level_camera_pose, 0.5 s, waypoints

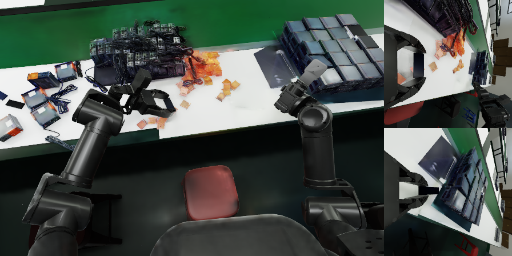R 416 682 464, 51 69 51, 71 0 -70, 28. L -83 705 436, 74 61 29, 42 -7 -91, 72. Camera 734, 0 91 42, 100 0 0
R604670366551569551571500430028 L479676359574561529542493409072

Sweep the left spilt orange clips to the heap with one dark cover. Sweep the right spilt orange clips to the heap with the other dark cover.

R604670366551569551571500430023 L450676335570566528539498408068
